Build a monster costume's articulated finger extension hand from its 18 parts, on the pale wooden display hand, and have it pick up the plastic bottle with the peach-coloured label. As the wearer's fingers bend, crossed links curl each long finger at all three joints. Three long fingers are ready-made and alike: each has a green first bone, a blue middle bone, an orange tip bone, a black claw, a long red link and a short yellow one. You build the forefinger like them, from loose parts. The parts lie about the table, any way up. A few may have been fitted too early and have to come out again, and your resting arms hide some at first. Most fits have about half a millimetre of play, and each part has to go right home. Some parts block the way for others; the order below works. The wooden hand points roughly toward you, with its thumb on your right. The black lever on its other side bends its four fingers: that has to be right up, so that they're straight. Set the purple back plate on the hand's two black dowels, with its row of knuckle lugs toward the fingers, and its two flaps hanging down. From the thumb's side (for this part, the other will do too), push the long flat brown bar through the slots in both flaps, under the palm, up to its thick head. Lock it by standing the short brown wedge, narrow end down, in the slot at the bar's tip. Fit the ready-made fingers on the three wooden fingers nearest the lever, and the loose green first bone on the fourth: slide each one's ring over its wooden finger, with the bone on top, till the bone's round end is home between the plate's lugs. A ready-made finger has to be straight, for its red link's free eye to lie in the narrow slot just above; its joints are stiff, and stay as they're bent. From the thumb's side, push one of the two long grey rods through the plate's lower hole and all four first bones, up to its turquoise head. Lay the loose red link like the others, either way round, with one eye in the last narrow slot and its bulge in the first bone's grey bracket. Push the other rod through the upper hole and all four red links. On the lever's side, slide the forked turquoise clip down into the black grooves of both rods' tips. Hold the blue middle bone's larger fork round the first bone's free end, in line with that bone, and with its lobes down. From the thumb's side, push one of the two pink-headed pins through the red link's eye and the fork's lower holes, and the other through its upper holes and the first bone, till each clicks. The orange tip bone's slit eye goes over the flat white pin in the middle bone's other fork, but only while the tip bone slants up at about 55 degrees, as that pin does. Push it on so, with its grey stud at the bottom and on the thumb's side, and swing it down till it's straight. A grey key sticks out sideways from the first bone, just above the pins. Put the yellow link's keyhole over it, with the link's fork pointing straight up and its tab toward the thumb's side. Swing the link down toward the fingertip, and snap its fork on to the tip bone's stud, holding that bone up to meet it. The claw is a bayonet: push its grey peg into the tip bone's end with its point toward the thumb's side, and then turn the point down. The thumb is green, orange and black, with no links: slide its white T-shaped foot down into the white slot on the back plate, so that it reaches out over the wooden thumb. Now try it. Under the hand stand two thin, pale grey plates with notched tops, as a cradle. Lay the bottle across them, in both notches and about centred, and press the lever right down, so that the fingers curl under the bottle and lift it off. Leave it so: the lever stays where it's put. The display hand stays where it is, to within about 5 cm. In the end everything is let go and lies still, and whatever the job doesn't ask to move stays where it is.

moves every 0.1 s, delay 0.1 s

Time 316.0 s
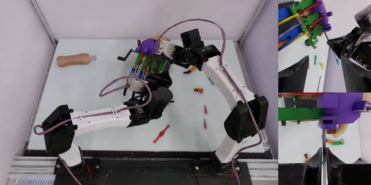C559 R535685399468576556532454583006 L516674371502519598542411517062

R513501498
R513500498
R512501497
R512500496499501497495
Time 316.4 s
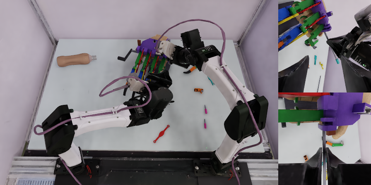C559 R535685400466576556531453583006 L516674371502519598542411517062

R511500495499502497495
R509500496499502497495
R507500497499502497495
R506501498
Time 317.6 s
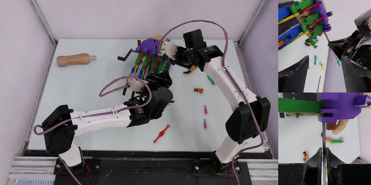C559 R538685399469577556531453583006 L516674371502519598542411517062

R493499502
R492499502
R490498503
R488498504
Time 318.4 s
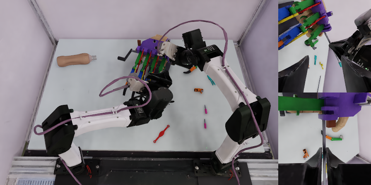C559 R539685398472578556530452582006 L516674371502519598542411517062

R483499506500499504495
R484499506501499504495
R484499506501499504495
R484499506501498504495
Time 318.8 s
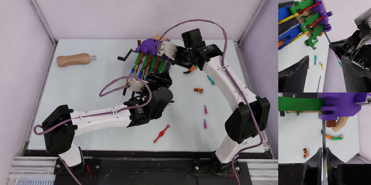C559 R539684398472578556531452582006 L516674371502519598542411517062

R484499506501498504495
R485499506501498504495
R487499505501498504495
R490498504501498504495
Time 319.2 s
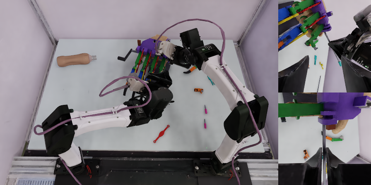C559 R537685398472578556531453582006 L516674371502519598542411517062

R491498503501498503495
R492498503501498503495
R492498503501498503495
R492498502502498503495
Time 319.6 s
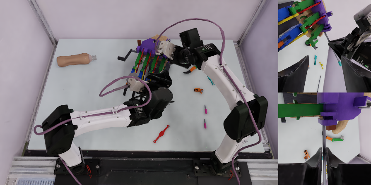C559 R537685398472579555532453582006 L516674371502519598542411517062

R491499501502498503495
R491498500502498503495
R491498499502498503495
R491497500502498503495
R491496500502498503495
R491495501502498503495
R492494502502498503495
R492494503502498503495
R492494504502498503495
R492494505502498503495
R493495506502498503495
R493496506502498503495
R493496507503498503495
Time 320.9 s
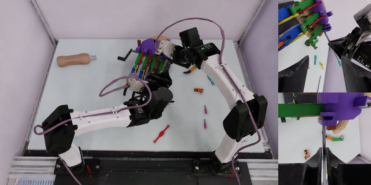C559 R537685398472579555532454583006 L516674371502519598542411517062

R493498507503498503495
R493499507503498503495
R493500507503498503495
R493501507503498503495
R493502506503498503495
R492503505503498503495
R492503504503498503495
R492503503503498503495
R491502502503498503495
R491502501503498503495
R491501500503498503495
R491500499503497503495
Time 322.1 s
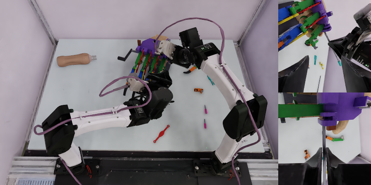C559 R537685399472579555532454583006 L516674371502519598542411517062

R492499500502497503495
R492498501502497503495
R492498502502497503495
R493498503502497503495
R492498503502497503495
R492498503502497503495
R492498503502497503495
R492498503502497503495
R492498503503497503495
R492498503502497503495
R493498503502497503495
R493498503502498503495
R490499504502497503495
R488500506502497503495
R487501507502497503495
R485501508502498503495
R500500500500500500495
hold
R501500499
hold
R502500500
R504501500501499501495
R505501500502499502495
R507502500502498503495
R507502499502498502495
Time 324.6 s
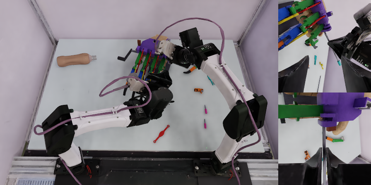C559 R536685399470578555532454583006 L516674371502519598542411517062

R512500497
R518500494500502496495
R520500493499503495495
R520499493499503495495
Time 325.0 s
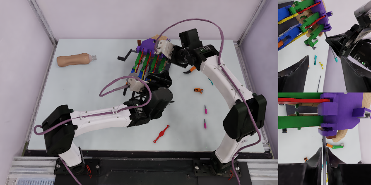C559 R533686400465575555531454583006 L516674371502519598542411517062

R521499493499503495495
R519500492499503495495
R518500492499503496495
R514500493498503496495
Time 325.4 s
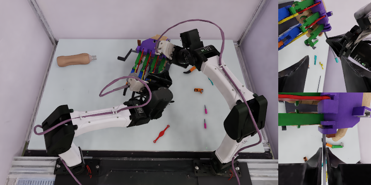C559 R534686400465575556531453583006 L516674371502519598542411517062

R510500495498503497495
R506500497499502497495
R504500498
R502501499
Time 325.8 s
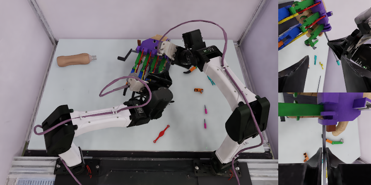C559 R537685399468576556531453582006 L516674371502519598542411517062

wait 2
R498501501
R497501502
R496500502
R495500503
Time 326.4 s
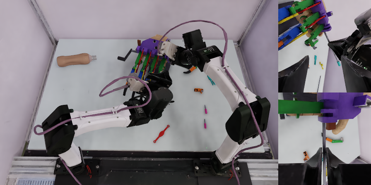C559 R538685398469577556531453582006 L516674371502519598542411517062

R493500503
R491500504
R489499505
R487499505
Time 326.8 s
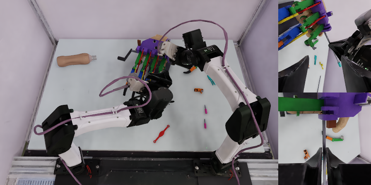C559 R538685398471578556531453582006 L516674371502519598542411517062

R486499506
R485499506
R484499506500499503495
R482499506501499504495
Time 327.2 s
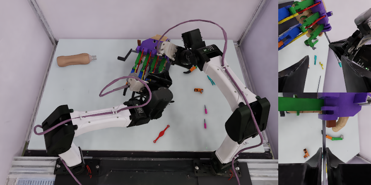C559 R538685398472578556531452582006 L516674371502519598542411517062

R482499506501499504495
R483499506501498504495
R483499506501498504495
R483499506501498504495
